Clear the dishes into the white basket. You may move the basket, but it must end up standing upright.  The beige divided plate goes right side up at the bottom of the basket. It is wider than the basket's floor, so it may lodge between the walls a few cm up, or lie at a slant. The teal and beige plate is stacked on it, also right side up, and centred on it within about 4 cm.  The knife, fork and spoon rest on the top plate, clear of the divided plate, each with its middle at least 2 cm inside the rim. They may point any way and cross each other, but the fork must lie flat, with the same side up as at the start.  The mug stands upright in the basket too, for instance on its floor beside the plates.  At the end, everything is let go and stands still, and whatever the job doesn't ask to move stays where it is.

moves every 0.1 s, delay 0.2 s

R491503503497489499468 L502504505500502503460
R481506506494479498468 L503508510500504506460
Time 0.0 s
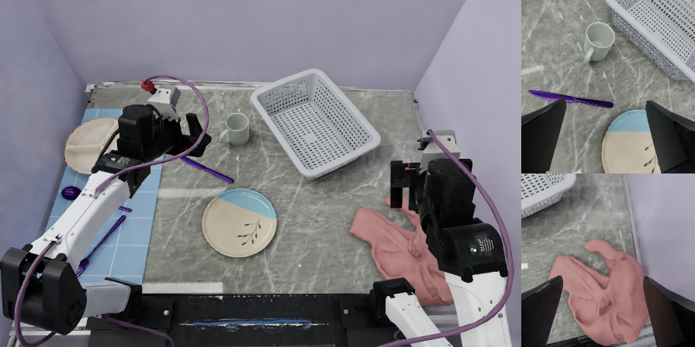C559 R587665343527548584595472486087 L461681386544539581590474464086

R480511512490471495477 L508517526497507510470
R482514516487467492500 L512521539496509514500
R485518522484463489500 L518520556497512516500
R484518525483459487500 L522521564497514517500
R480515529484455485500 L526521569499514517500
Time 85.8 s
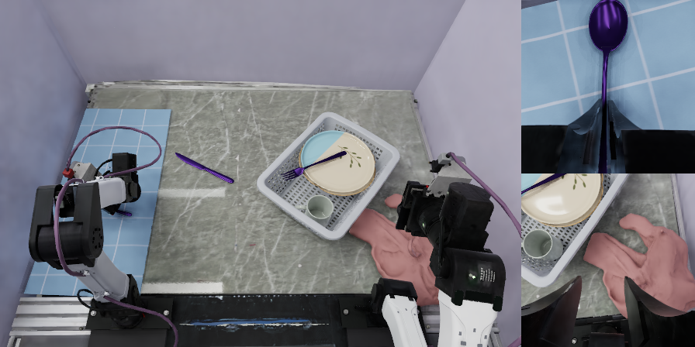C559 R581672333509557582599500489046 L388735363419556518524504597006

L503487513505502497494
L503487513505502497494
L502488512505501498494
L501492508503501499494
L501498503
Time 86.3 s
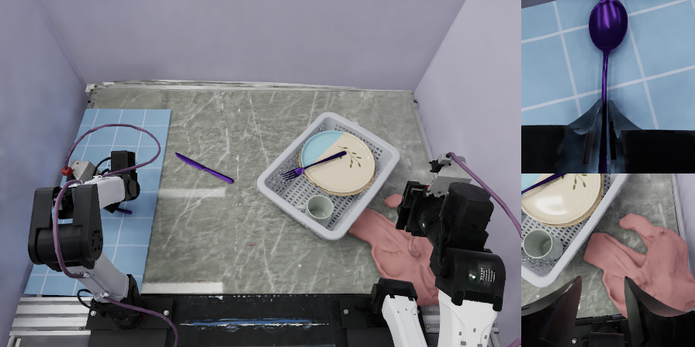C559 R581672333509557582599500489046 L388732365421557521525500597006

hold
hold
hold
hold
L507499499498504500494
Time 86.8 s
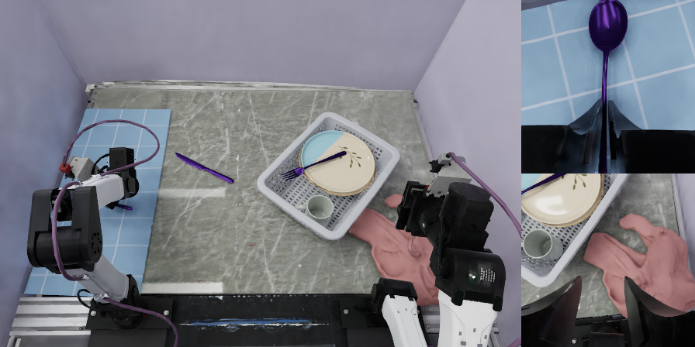C559 R581672333509557582599500489046 L389731366421558521525499597006

L515498499496508500494
L536491501496517500494
L554486503496526501494
L574481504497534501494
L582482501496538501494
L585485498494540502494
L586487498493541503494
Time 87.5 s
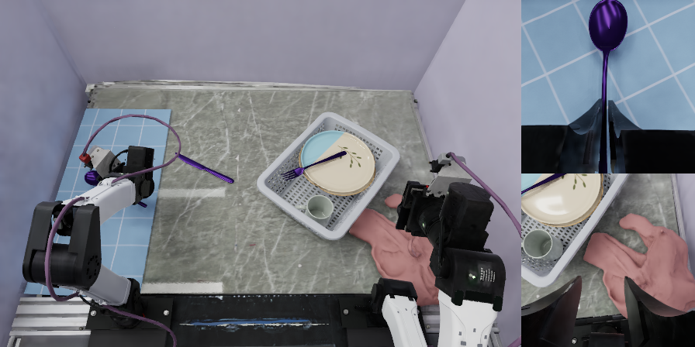C559 R581672333509557582599500489046 L410722371432556547554496584006

L586488499493542503494
L588485502495543503494
L591479507497543502494
L595474510500544501494
L596474510500544501494
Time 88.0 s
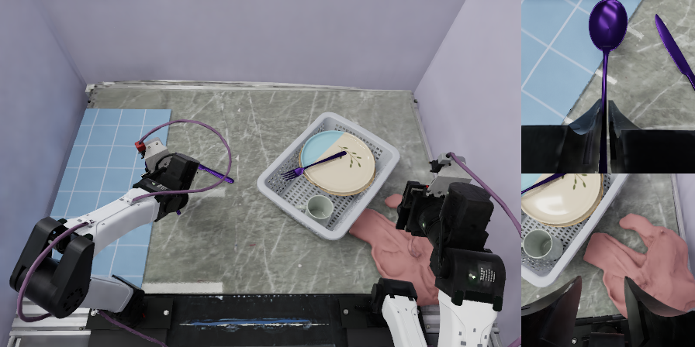C559 R581672333509557582599500489046 L444716371464559573590501544006

L597479509500544501494
L599484508500545502494
L600486506500546502494
L601485505501546501494
L602483504501546500494
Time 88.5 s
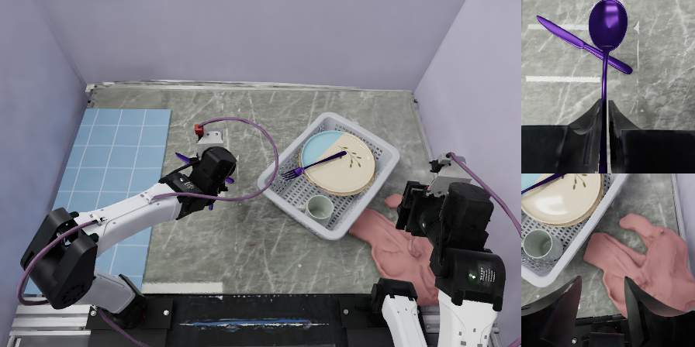C559 R581672333509557582599500489046 L478707373505560580600501492006

L603484503501547499494
L603487501501547499494
L602490499500547500494
L600494496500547500494
L596496496500544500494
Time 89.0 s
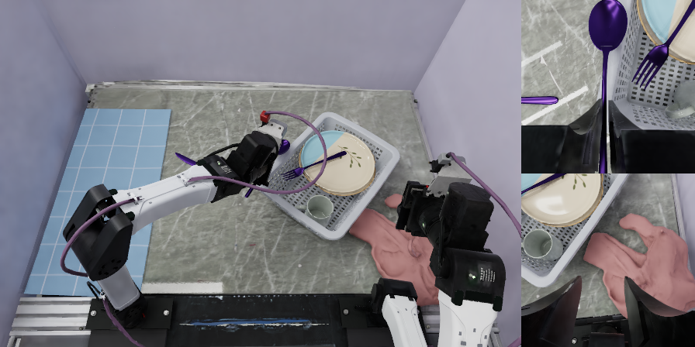C559 R581672333509557582599500489046 L513701377544561566583501444006

L591499496501541499494
L581500500503534497494
L572499502505528495494
L549514499504520497494
L532525495502514498494
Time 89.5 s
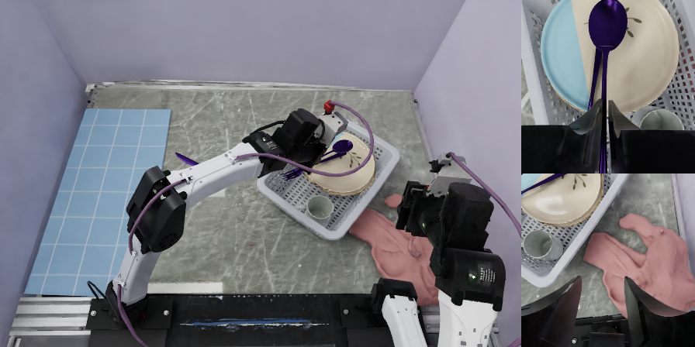C559 R581672333509557582599500489046 L545698382568558544554501416006

L517536491500510500494
L513538492500507500494
L511537492500506500494
L510535492500506500494
L511526493500505499494
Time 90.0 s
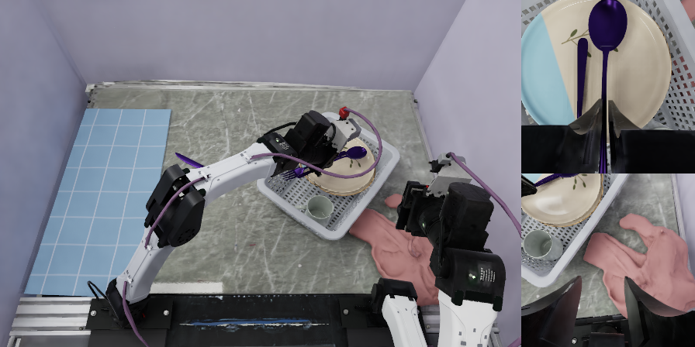C559 R581672333509557582599500489046 L550706381570559539548501412006

L511518493501505498494
L512513494501505497494
L512512493501505498494
L511512493501505498494
L511512493500505498494
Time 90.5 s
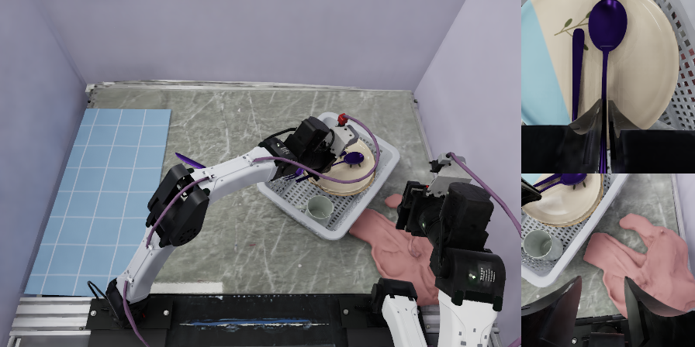C559 R581672333509557582599500489046 L550709381570560539547501412006

L510512493500505498494
L507510496500504499494
L503505498
hold
L500498501
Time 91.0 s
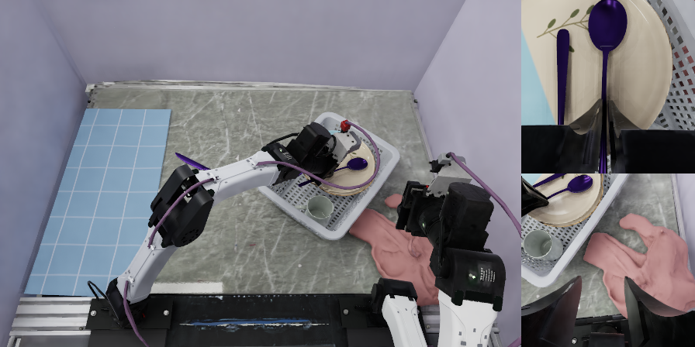C559 R581672333509557582599500489046 L552713379573559535543501410006

L499498501
L499497501
L499498501
L499498501
L499498501
L499498501
L499498501
L499498501
L499498501
L499498501
L499498500
L500498500
L500498500
L500498500
L499498501500499500514
L500498500500499500512
L500498500500499500511
hold
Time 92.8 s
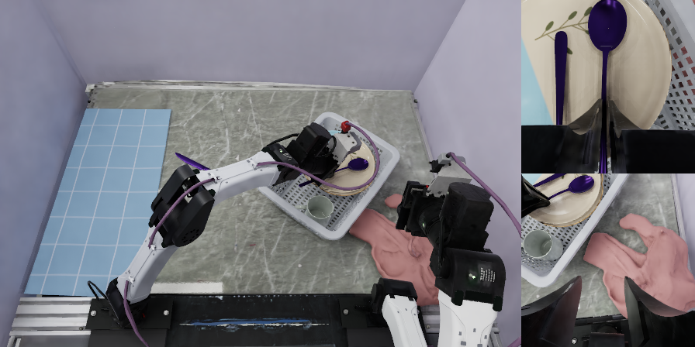C559 R581672333509557582599500489046 L552713379573559535543501410017

L499498501
L499498501
L496492501499498501500
L492486500499496501500
L485473506500488499500
L479459512501480496500
L458453516502467495500
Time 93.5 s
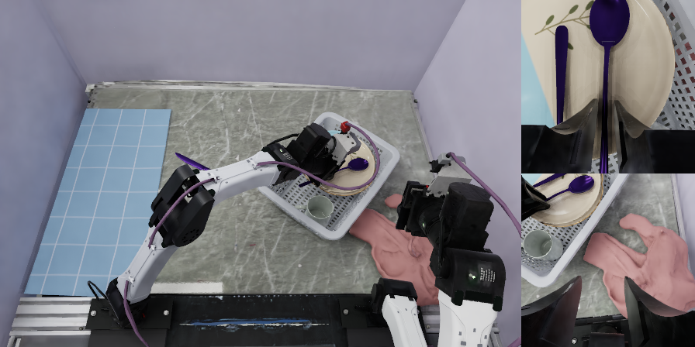C559 R581672333509557582599500489046 L551714379570562536545501411018

L438455516501456495500
L419473514499446496500
L411488515499440496500
L406506515498436498514
L403517515497434499514
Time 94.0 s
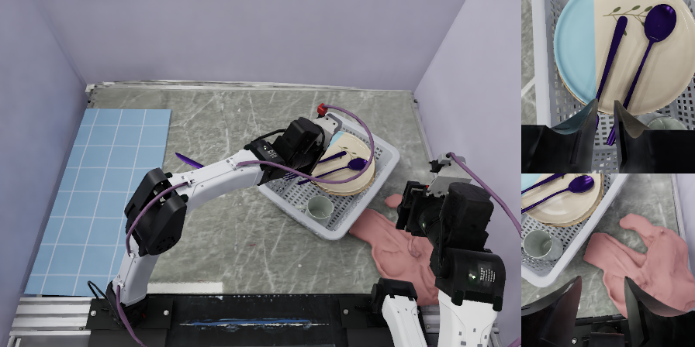C559 R581672333509557582599500489046 L532699382549558565580500439018

L401522514498433500510
L400524510499433500500
L400525507500433501500
L401528504500433502500
L407533507501435502500
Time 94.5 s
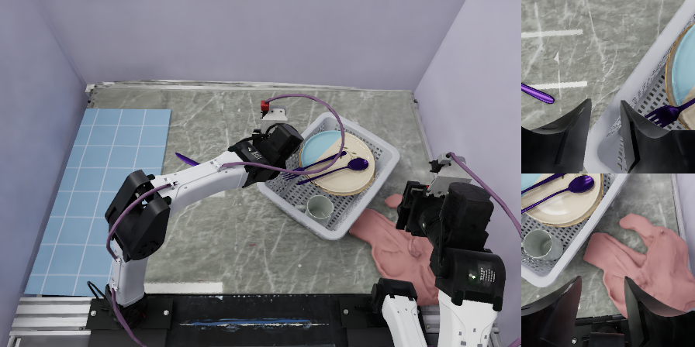C559 R581672333509557582599500489046 L502704387494560580599498510031

L413537510502437503500
L421547513502443504500
L428552515502449505500
L443552510501461506500
L454550504500472507500
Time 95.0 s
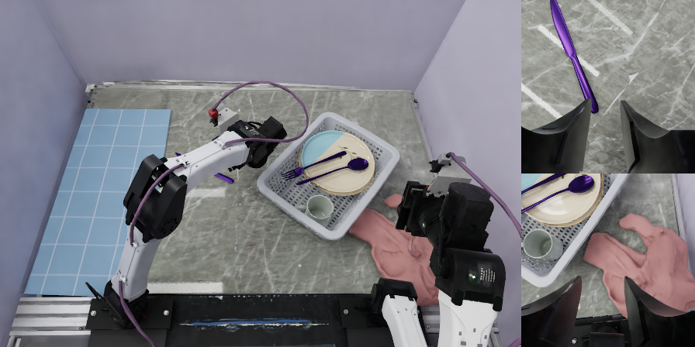C559 R581672333509557582599500489046 L476718395445562556567494574031

L468536496498483508500
L478524494499490508500
L486512494499495507500
L488506495499497507500
L488504494498499508500
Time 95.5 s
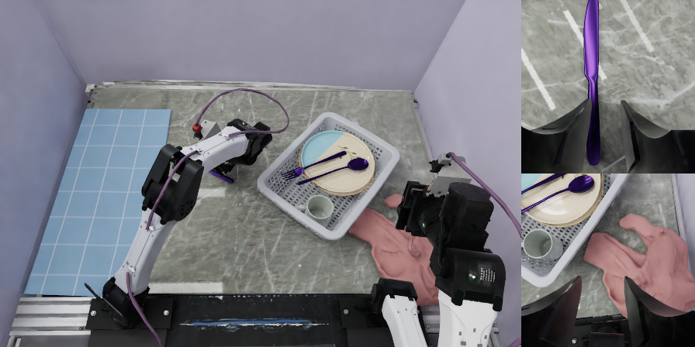C559 R581672333509557582599500489046 L467732398433562541547494588031

L488504494497499508500
L488504494497499508500
L488504494497499508500
L490504495497500508500
L493502496498500506500
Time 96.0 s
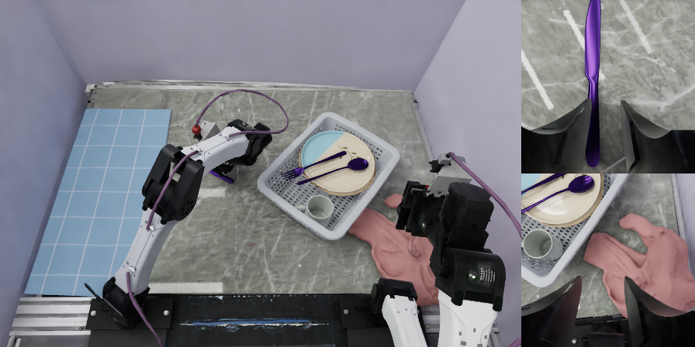C559 R581672333509557582599500489046 L466732397431560540546495588031

L496500498499500503500
L498497500
L500497501
L501498501
L502498501
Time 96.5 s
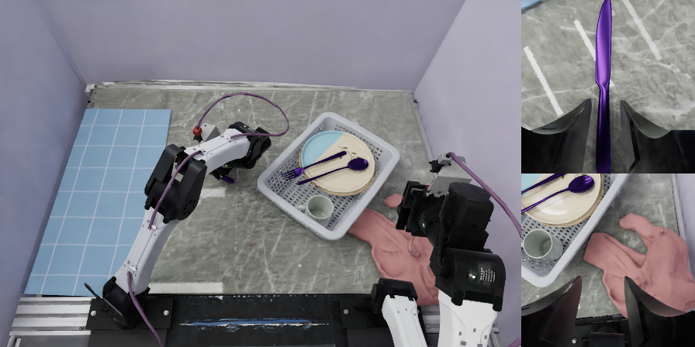C559 R581672333509557582599500489046 L464733396428557538546500589031

L501499501
L501499501
hold
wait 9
L499505498
L497511497
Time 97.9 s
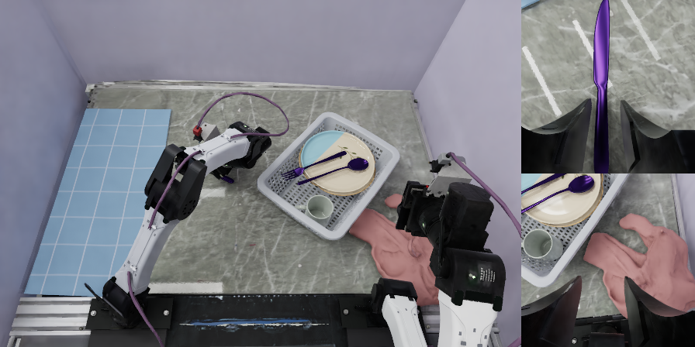C559 R581672333509557582599500489046 L464733397428557539546499589031

L496513497
L495514496
L497512497
L497512497
L496514495
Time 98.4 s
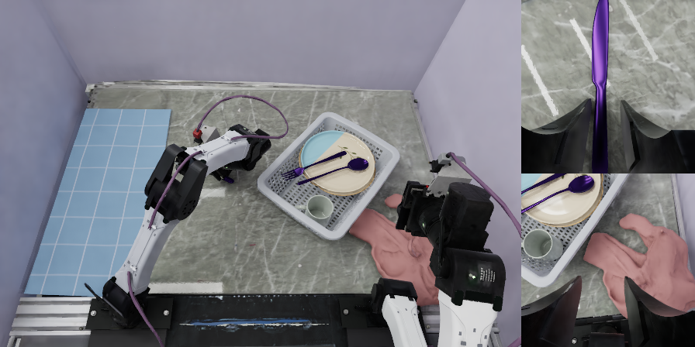C559 R581672333509557582599500489046 L464736397429558540546496588031

L495515494498500502500
L494517493497500502500
L494517493496500503500
L494517493496500502500
L494517493496499502500
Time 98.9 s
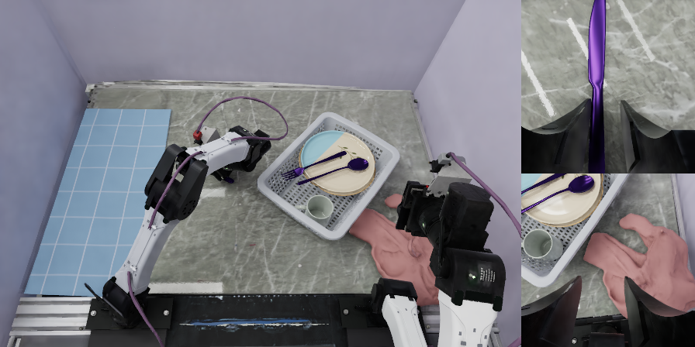C559 R581672333509557582599500489046 L464737397429557541547495588031

L495517493496499502500
L495517493496499502500
L495517493496500502500
L495517493496500502500
L495517493496500502469
L496516493495499501468
L497516494496499500480
L499515496497499498488
L500515497497499498488
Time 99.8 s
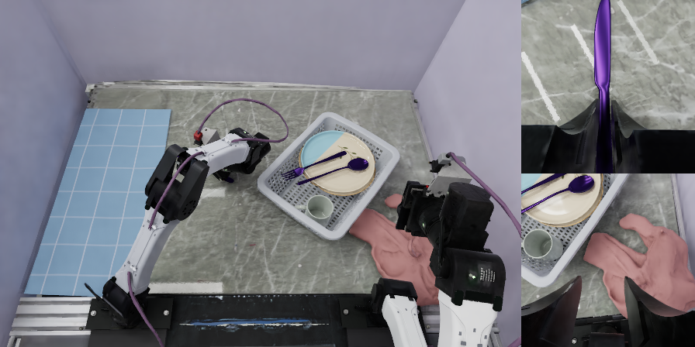C559 R581672333509557582599500489046 L463737396427555541548498588012

L499515496497499498488
L498509494495498499490
L496503491494499500490
L497494493495499499490
L499485495496499498490
L499482496497499498490
L500478497497499498490
L501479498498499497490
L502479500500499497490
L502479502
L503480502
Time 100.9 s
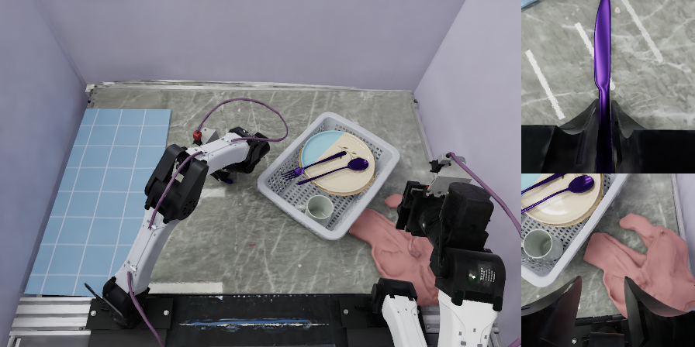C559 R581672333509557582599500489046 L462737395427556539547501588012

L503480502501499497490
L503480503501499497490
L502481503502499498490
L501483503
L499487502
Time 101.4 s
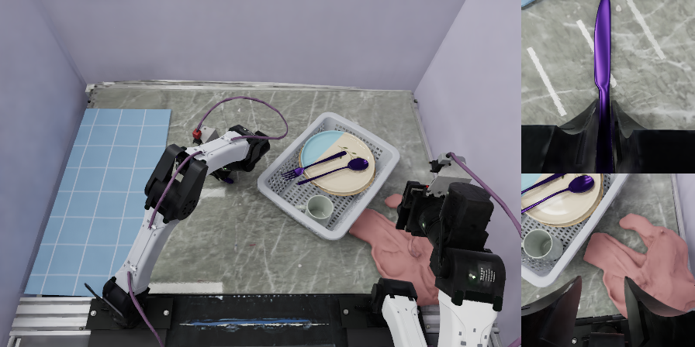C559 R581672333509557582599500489046 L463735395428558537546501589012

L500489503503500500490
L500491503503500500490
L500494503
L500497503
hold
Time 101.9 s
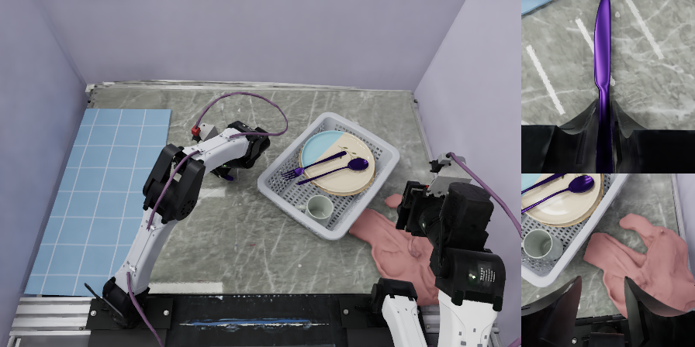C559 R581672333509557582599500489046 L463732395428558537546500589012

hold
hold
L499502501
L499502500
hold
L499502500
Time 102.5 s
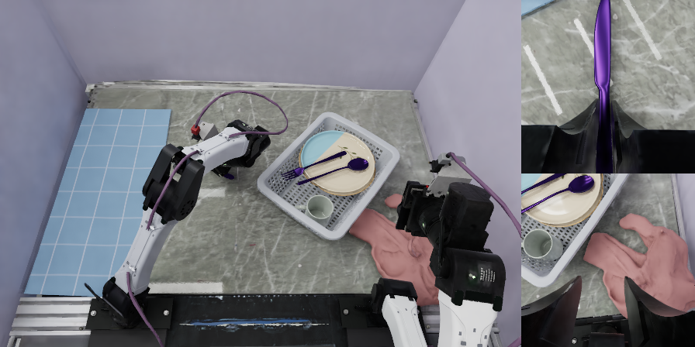C559 R581672333509557582599500489046 L463731396428558538546499589012

L500502500
L500503499
L500503499
L500503499
L500503499
L509500508499509499490
L518497516499517499490
L528486517498529499490
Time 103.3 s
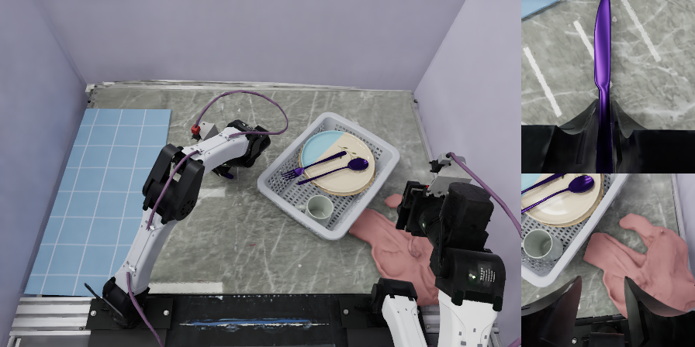C559 R581672333509557582599500489046 L463731396428557539546499589012

L534473515498538499490
L544458511498548498490
L556448511498555497490
L567449508498561497490
L572455505497566498490
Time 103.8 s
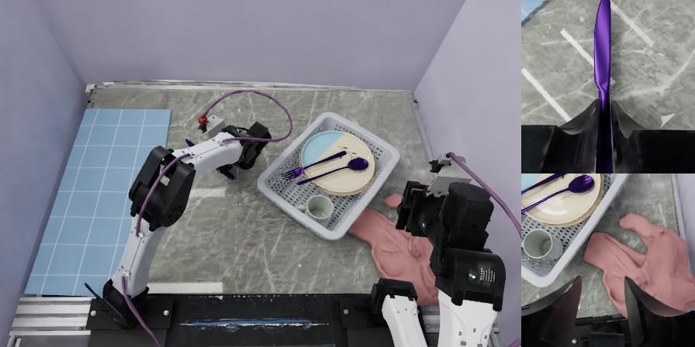C559 R581672333509557582599500489046 L470723398447559560576504564012

L578463501497569500490
L583466498498572500490
L590467495499573499490
L595467490500574497490
L602465489502573495490
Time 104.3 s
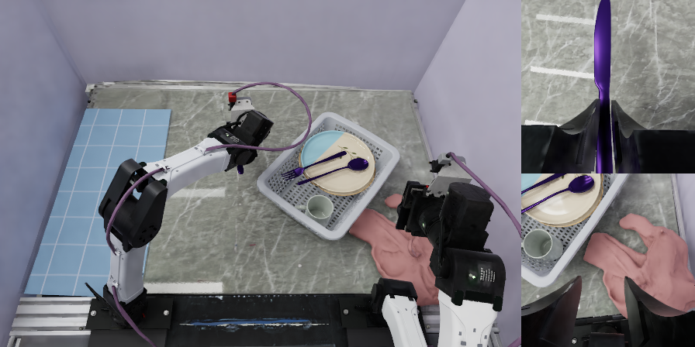C559 R581672333509557582599500489046 L491710398497565576600506498012

L609460490504573492490
L611468492505568491490
L607485489504563493490
L595497491505552493490
L584499494507543492490
